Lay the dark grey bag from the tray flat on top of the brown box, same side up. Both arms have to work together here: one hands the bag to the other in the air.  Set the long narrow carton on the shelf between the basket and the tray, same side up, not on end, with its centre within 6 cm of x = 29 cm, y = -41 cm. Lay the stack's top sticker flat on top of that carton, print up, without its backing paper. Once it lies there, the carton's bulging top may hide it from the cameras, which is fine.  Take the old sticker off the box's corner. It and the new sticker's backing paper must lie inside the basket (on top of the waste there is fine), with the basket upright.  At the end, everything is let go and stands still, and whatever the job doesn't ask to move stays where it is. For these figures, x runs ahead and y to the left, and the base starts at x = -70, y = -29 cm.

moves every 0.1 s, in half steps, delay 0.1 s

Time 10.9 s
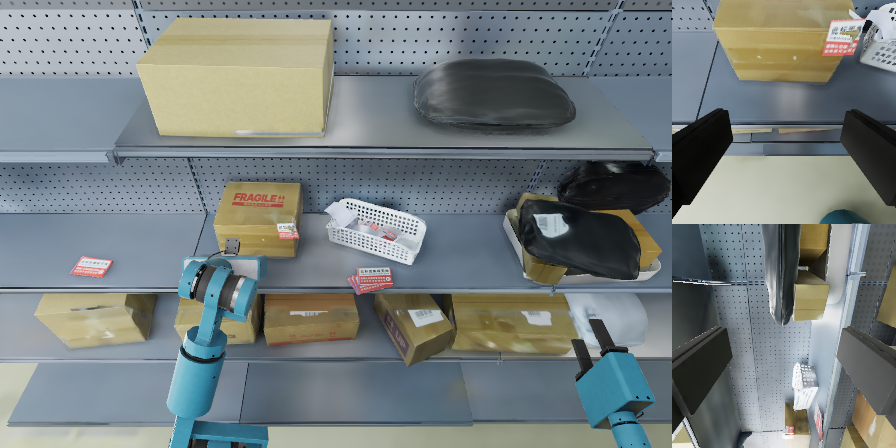C546 R631683354506500600500600500072e643726217 L451676391500573568600500499072e444681296 E500512

B517491494
B517491494
B517491493
B517492493
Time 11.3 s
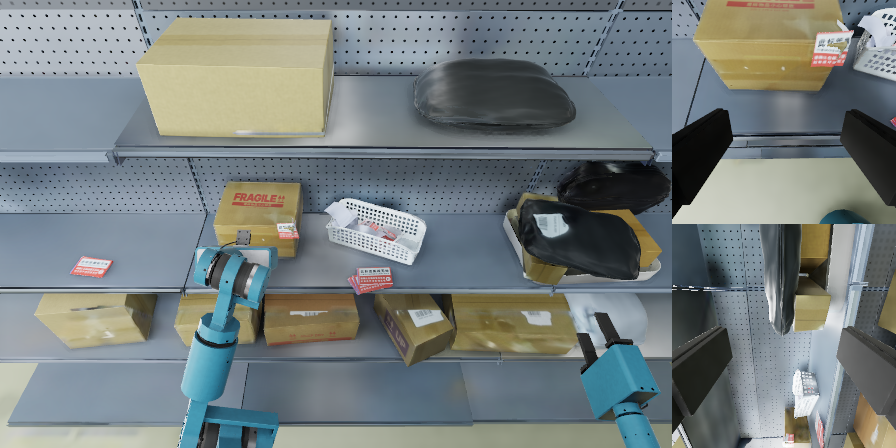C546 R635683357507500600500600500072e645726220 L455676396501573568600500498072e447681301 E500512

B517492493
B518492493
B518491494
B518491494
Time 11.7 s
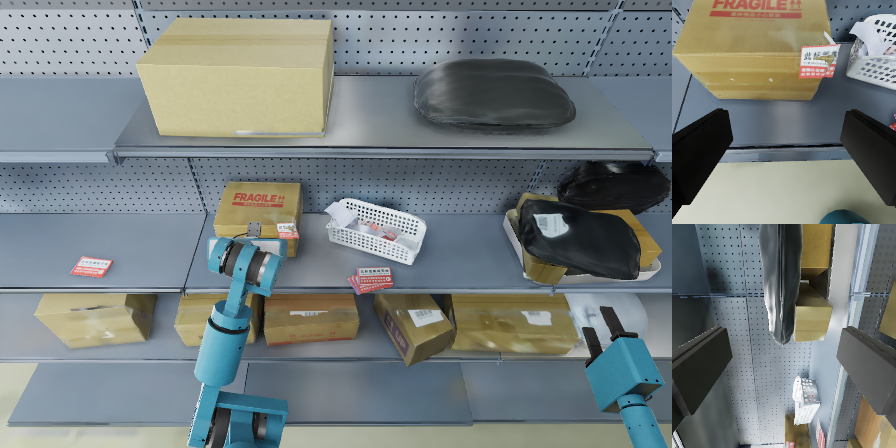C546 R639683361508500600500600500072e648726224 L460676403502573568600500497072e451681308 E500512

B518491493
B517491493
B517491493
B517491493
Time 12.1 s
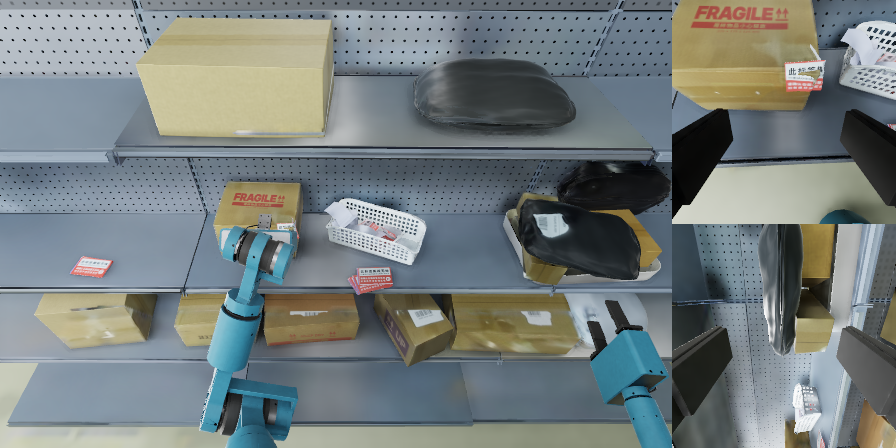C546 R643683364509500600500600500072e650726227 L465676408503573568600500496072e454681313 E500512

B517491494
B518492494
B518492493
B518492493
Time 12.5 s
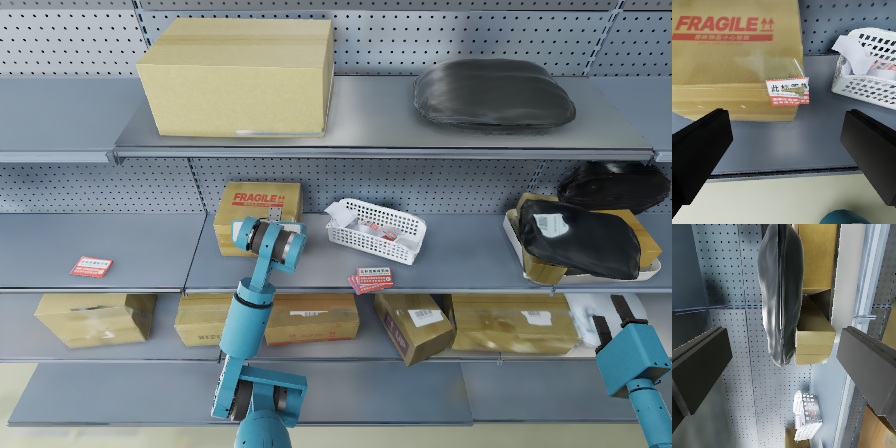C546 R648683368511500599500600500072e653726231 L470676414504573568600500494072e459681319 E500512

B517491493
B517491493
B513493495
B509496497
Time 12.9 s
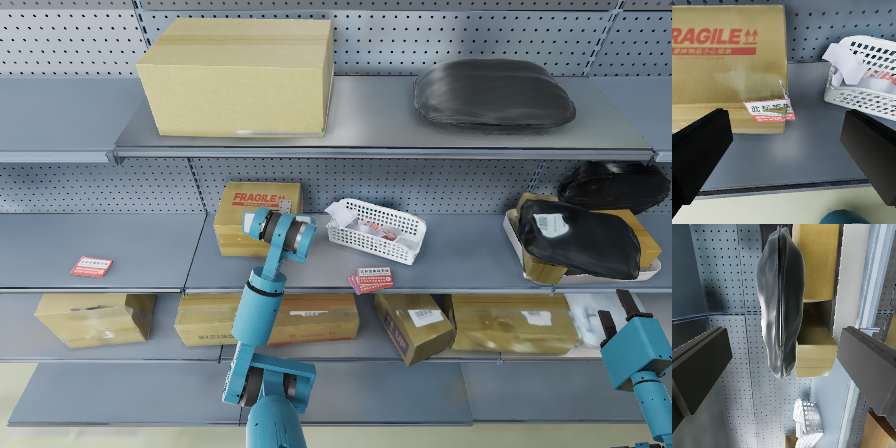C546 R653683371512500599500600500072e656726234 L475676420505573568600500493072e462681325 E500512

B505498499
hold
hold
hold
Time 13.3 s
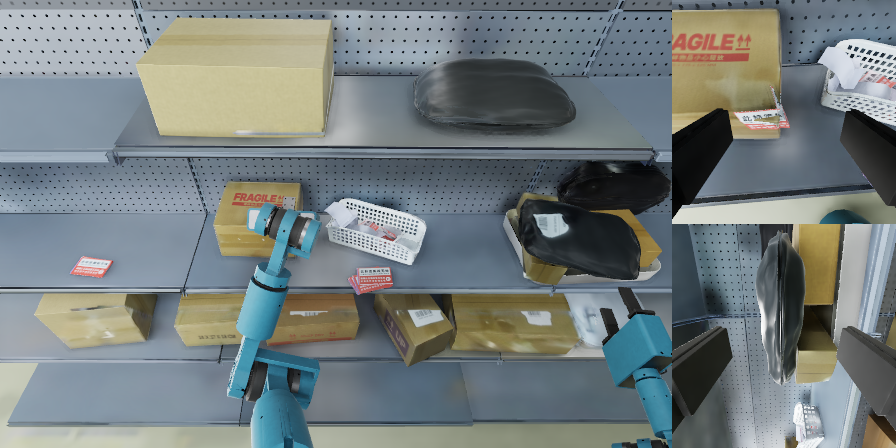C546 R654683372512500599500600500072e657726235 L477676422505573568600500493072e463681327 E500512

R498496514 L499502512498500498460
R495494527 L499504524498500498460
R490490554e539496570 L496508535500502500460
R487488576500498502500e550492595 L495514543500502500472
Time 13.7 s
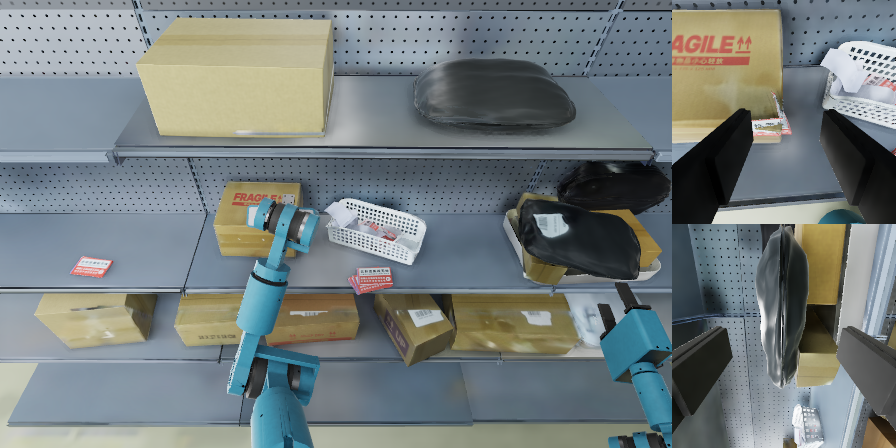C546 R653683376513501599500600499072e658725240 L476677425505574568600500492037e464680328 E500512

R498486579 L496518533500502500487
R503490572 L499518520500502500495
R506496568e545482573 L500520514
R508496565e556480574 L499520510
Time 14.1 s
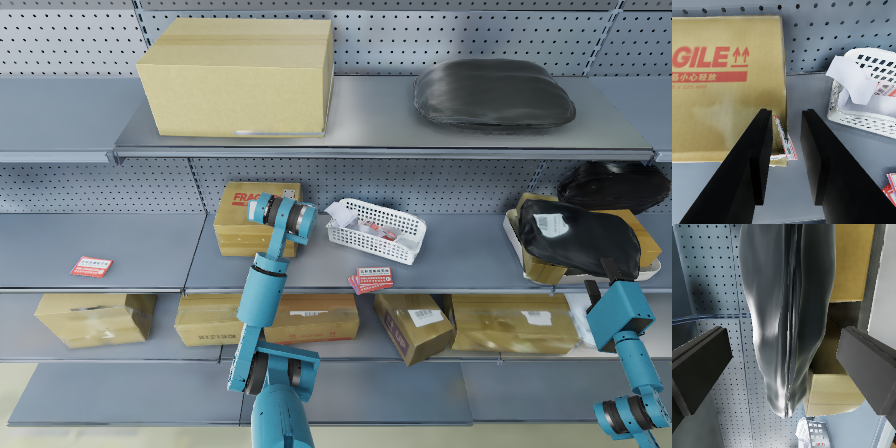C546 R652682390512501599500600499072e664723255 L476679432506573568600500491018e464678329 E500512

R507494543 L501514508
R505496522 L501510506
R501498508500500500460e527494519 L500504502500500500482
R500498502500500500460e526496513 L500502500500500500482
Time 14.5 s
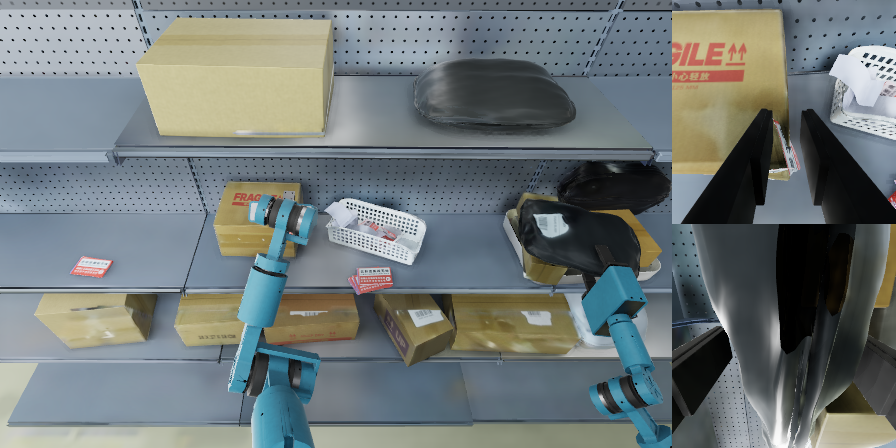C546 R654682400512501599499600499066e671720265 L476682433507573568600499491012e464679329 E500512

R500496502500500498460 L500500500500500500494
R500496500500500500460
R500498500500500500460
R500500500500500500460
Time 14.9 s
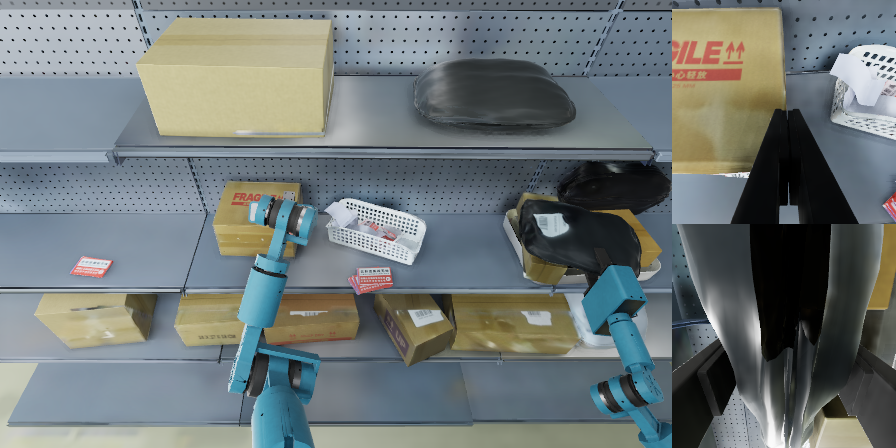C546 R654682400512501599500600499050e674720266 L476682433507573568600499491001e464679328 E500512

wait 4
R500484498 L507488495
R500470498 L515476492
R494452501500498500490e527482537 L533464492
R484440502500496500490e534474550 L549456490502504498500
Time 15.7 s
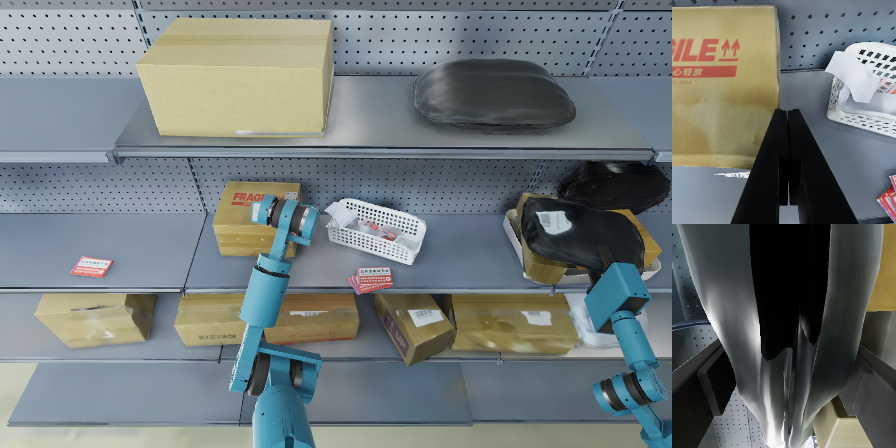C546 R654678400512502599499600498049e674719269 L478681432506574567600500491001e465679329 E500512

R456452520502488498490 L583472500506512497500
R428472537502480500490 L608488509510518497500
R407488548500474500490 L626496513510522497500
R397490551500472500490e515456557 L631498514510522497500
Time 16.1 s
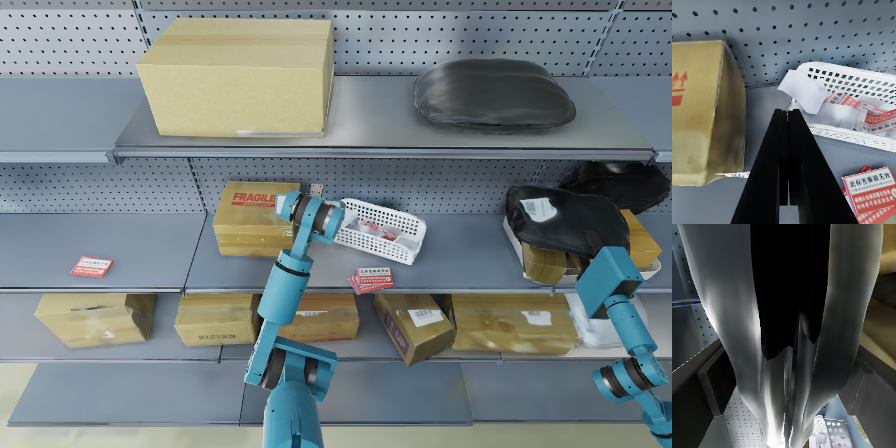C546 R642671406501501600499600499049e678713278 L496674433515570570598498481001e473678332 E500512

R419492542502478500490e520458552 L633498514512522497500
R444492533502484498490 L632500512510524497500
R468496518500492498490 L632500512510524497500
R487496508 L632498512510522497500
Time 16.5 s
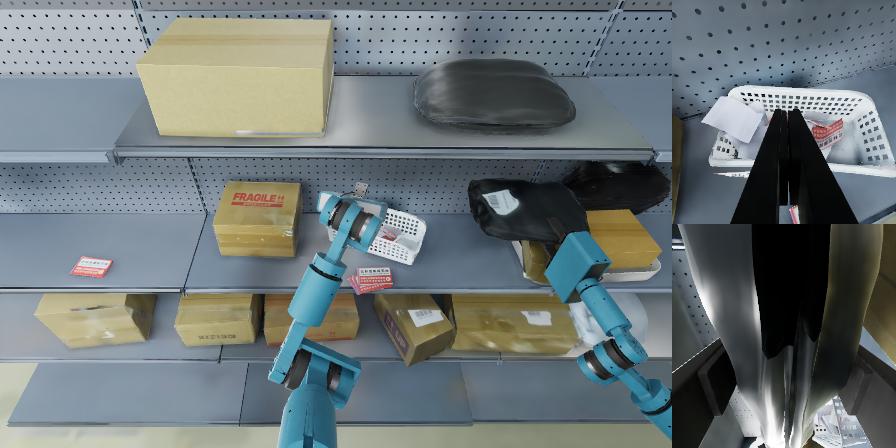C546 R626670414486501599500600499049e680706287 L524674436528563572594498465000e484681332 E500512

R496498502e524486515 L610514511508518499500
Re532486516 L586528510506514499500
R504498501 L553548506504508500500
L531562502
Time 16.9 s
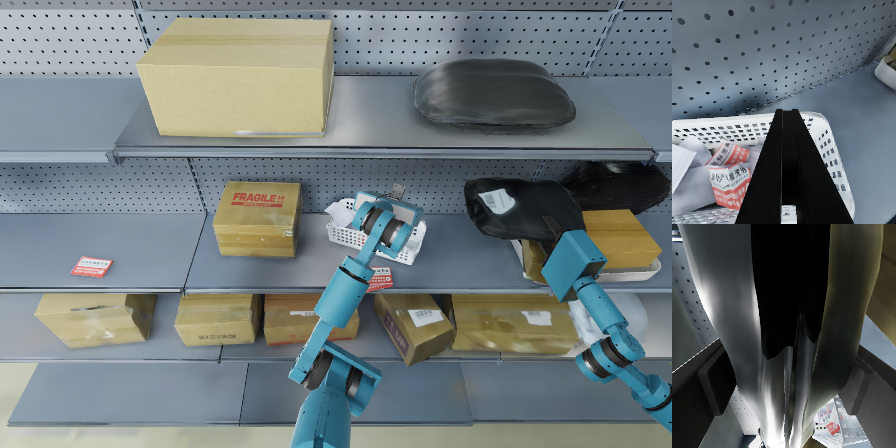C546 R625670414485501599500600499049e682704289 L546678439538559572589500454000e492683332 E500512

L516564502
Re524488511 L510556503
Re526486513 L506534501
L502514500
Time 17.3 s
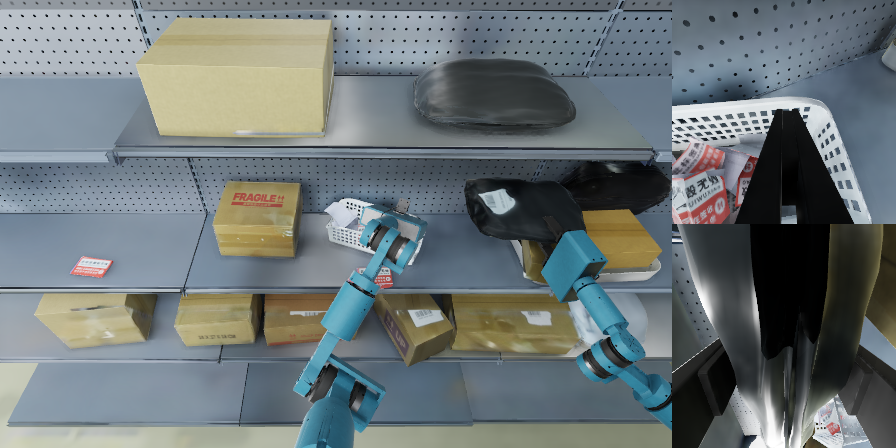C546 R625670414485501599499600499049e684703290 L549689439538558572588500453000e494689329 E500512

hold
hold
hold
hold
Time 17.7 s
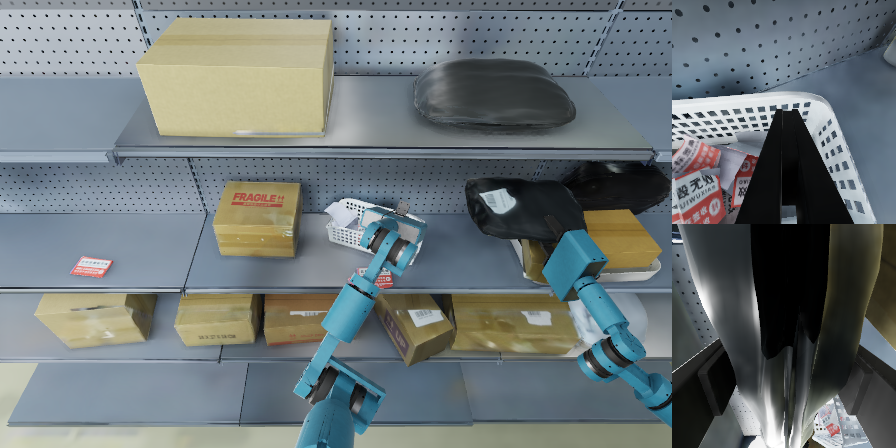C546 R625670414485501599500600499049e685703290 L550691439538559571588500453000e494690328 E500512

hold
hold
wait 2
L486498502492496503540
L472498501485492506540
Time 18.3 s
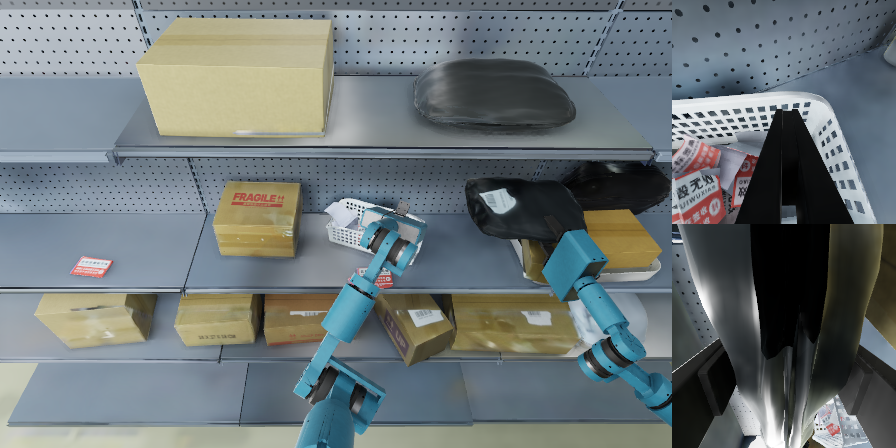C546 R625670414485501599500600499049e685702291 L549692439537560571588500453005e495688329 E500512

L444496507469484512540
L421496510456476518540
L419494510458476517531
L422506508462480515515
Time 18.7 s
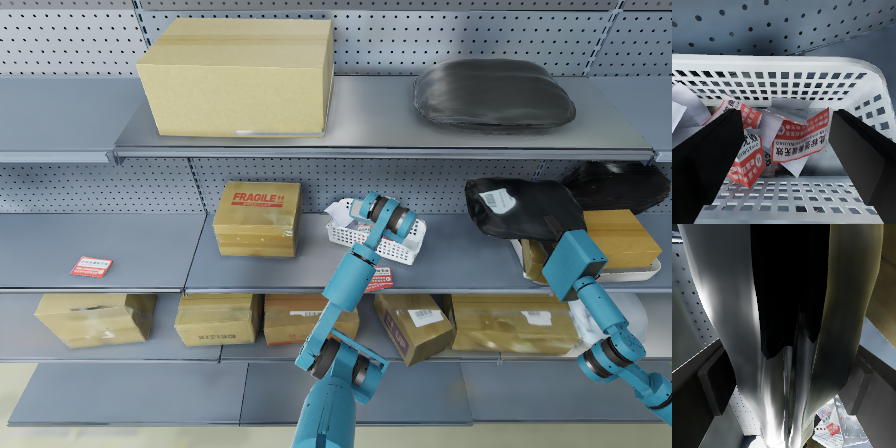C546 R625670414485501599500600499049e685702291 L536694440521580557594499466063e496673337 E500512

L440514503471486510500
L454516500479490507500
L474512499486494504500
L488502499
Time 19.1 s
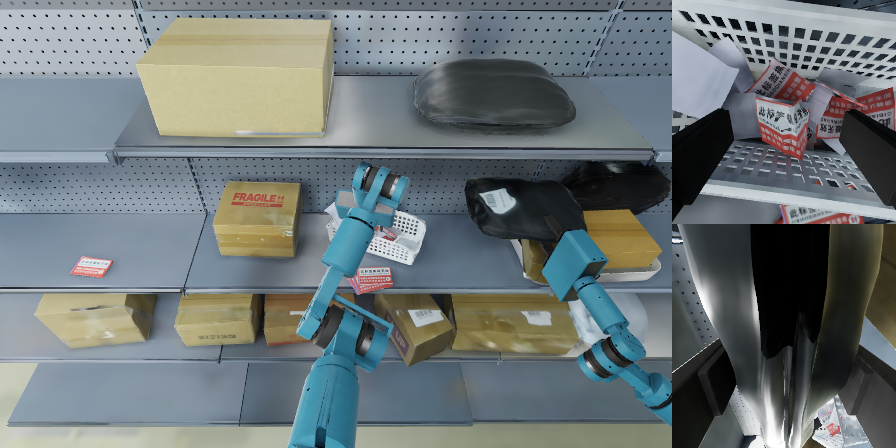C546 R625670414485501599500600499049e685702291 L524698440511591540597500475071e497657342 E500512

L496498500
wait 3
L500502500
L500502502
L500504502
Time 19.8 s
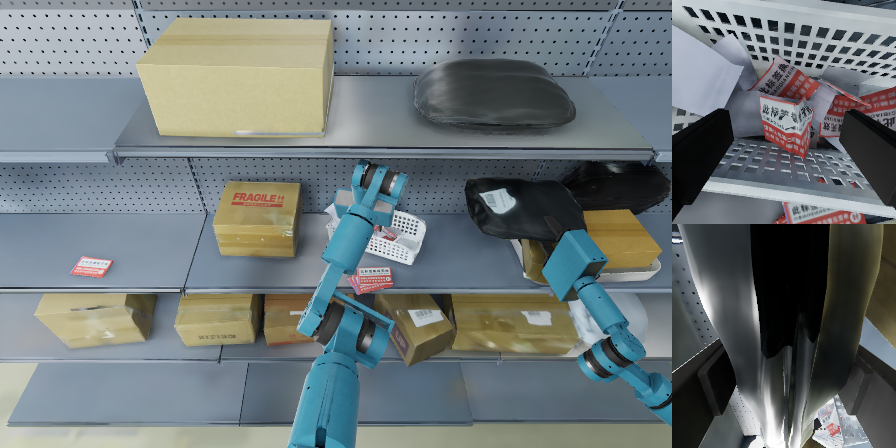C546 R625670414485501599500600499049e685702291 L523697440510591540597500476071e497656342 E500512

L500504502
hold
L502502502
L502504502
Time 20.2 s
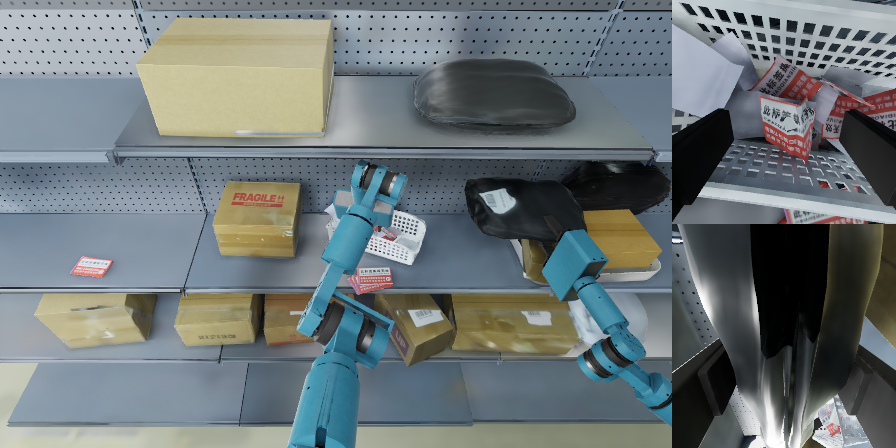C546 R625670414485501599500600499049e685702291 L523698441510591540597499476071e497656342 E500512

L500504500
L500504502
L500504502
L500504502
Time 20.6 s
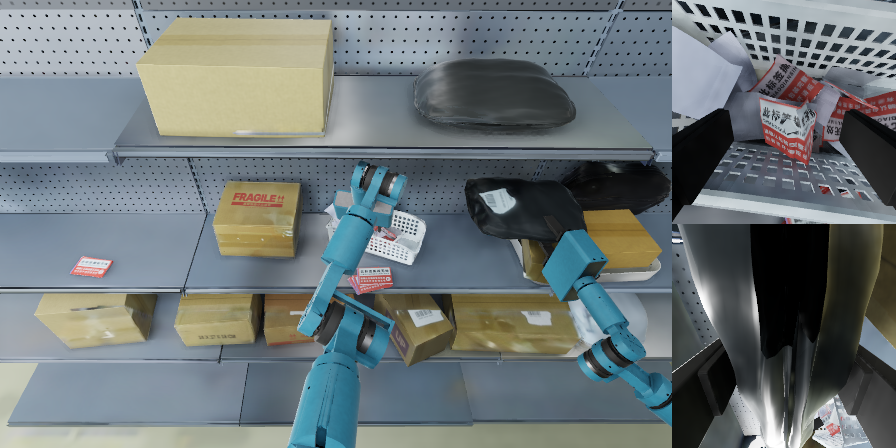C546 R625670414485501599500600499049e685702291 L523699441510591540597499476071e497656342 E500512

L500504502
L500504502
hold
L502504500
